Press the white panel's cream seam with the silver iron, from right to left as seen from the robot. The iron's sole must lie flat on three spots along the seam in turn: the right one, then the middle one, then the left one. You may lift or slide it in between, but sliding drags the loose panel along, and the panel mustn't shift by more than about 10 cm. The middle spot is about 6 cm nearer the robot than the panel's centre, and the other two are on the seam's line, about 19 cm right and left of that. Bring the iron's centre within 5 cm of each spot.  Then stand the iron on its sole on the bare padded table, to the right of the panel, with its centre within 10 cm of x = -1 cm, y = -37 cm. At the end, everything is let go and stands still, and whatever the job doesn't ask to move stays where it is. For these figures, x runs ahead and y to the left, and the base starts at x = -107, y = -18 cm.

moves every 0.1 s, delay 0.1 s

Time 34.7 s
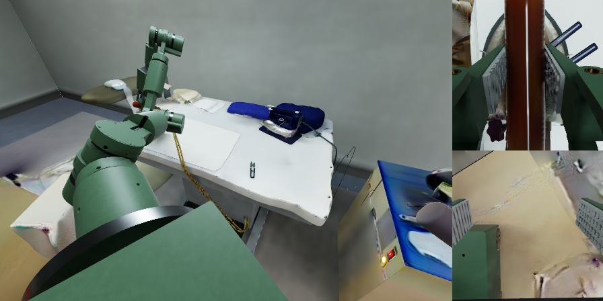C539 R628649192524595518558501419087e592636158 L404607463464591518547501588030e437581396 E555539

L545470490501506500490
L545470489501506500490
L525482495501503500490
L505495501
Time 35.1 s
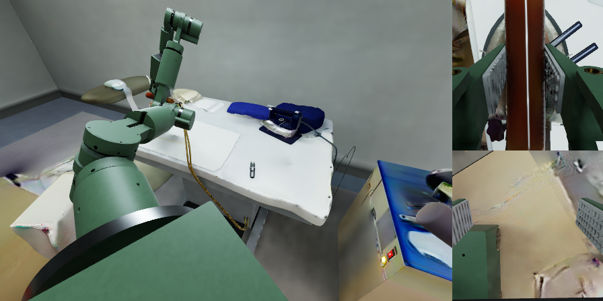C539 R628649192524595518558501419087e592636158 L422595459465591522554500584030e445576398 E555539

hold
hold
hold
L507501502500501500490e503499500
L526506508500504501490e510500499
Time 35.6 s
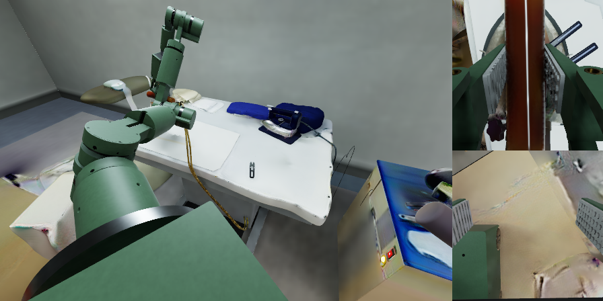C539 R628649192524595518558501419087e592636158 L423594459465591522554500584030e447575398 E555539

L551512514499508501490e520501498
L575517514499512501490e529501497
L595522510500514501490e536503494
L610527501499515501490e542501491
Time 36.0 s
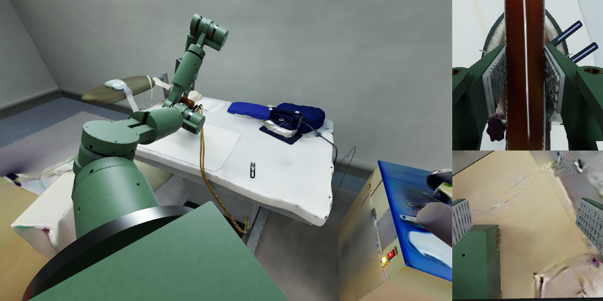C539 R628649192524595518558501419087e592636158 L450600465468591527565501576030e457576397 E555539

L621529487499516500490e546499488
L624529473500516500490e547499484
L619529460499515500490e547496481
L609527449499514499490e545495478
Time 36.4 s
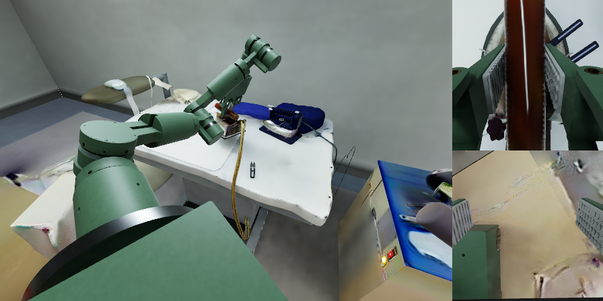C539 R628649192524595518558501419087e592636158 L504614457475591533581502558030e476576391 E555539

L594524444500511499490e540495477
L578521444500509499490e536493477
L560516450500507499490e529494479
L541511462500505500490e521494483
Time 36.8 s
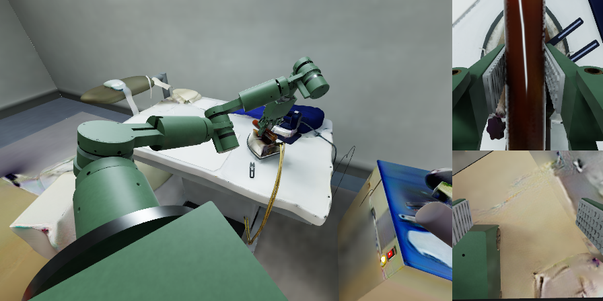C539 R628649192524595518558501419087e592636158 L543624434482591536589500545030e493573382 E555539

L522505478e512496490
L507501493e504498497
hold
hold
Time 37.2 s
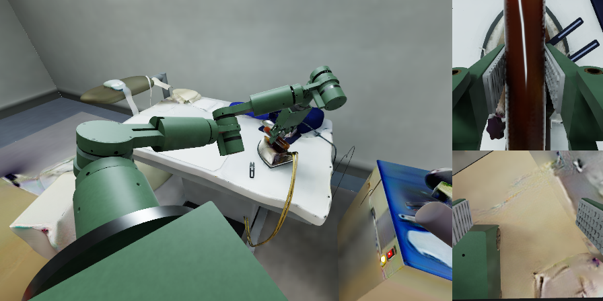C539 R628649192524595518558501419087e592636158 L551626426483591537591500542030e498572378 E555539

hold
hold
L500501500
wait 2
L500502500
L500503500e502508496
L500502500e503508495
L501503498
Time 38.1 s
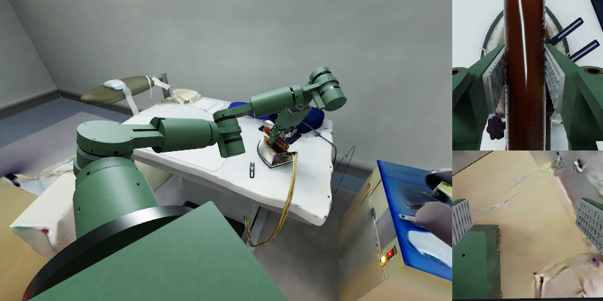C539 R628649192524595518558501419087e592636158 L551627426483591537591500542030e499573377 E555539

L500502500
L500502500
L500502500
L500502500
